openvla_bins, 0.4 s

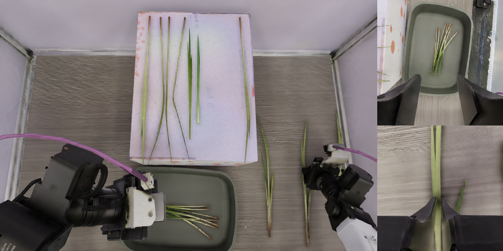R 396 148 826, 0 -45 89, 99 9 5, 6. L -87 166 497, 72 20 66, 8 93 -37, 52. Camera 851, 2 -21 -98

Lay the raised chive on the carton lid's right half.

101 135 45 135 142 109 8 128 128 128 128 128 128 151
